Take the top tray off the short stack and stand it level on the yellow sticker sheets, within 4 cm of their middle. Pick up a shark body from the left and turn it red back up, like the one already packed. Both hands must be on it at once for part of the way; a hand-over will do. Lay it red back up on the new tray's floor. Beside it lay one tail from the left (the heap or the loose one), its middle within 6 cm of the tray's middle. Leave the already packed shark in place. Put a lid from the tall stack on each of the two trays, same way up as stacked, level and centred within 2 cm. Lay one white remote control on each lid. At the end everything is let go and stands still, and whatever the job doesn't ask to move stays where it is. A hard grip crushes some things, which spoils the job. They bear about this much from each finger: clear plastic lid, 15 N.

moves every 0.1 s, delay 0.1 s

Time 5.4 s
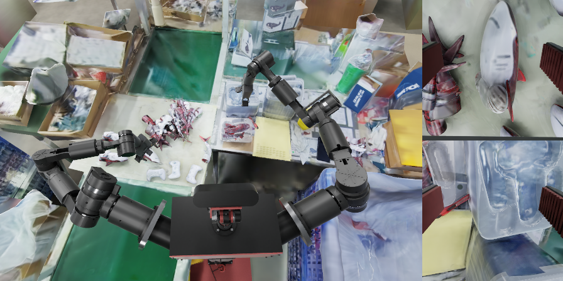C562 R541776466500595532500468595086e602709388 L409808393503598520437518424087e333713343

hold
hold
hold
hold
R501505499500500500460 L499506500500501500481
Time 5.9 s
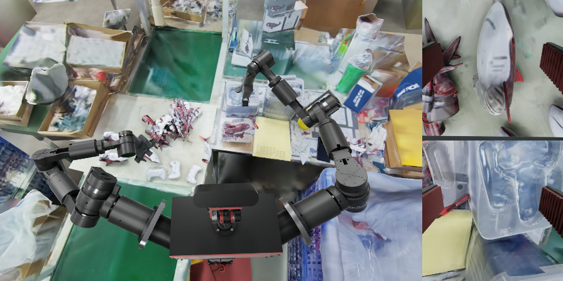C562 R541776466500595532500468595086e602709388 L409808392503598520437517424087e333712343

R501511498500500500460 L499511501500502500481
R502515498500500500465 L499513500500502500485
R502514498500500500484 L499512500
R502514498 L499512500499501500500e501512496
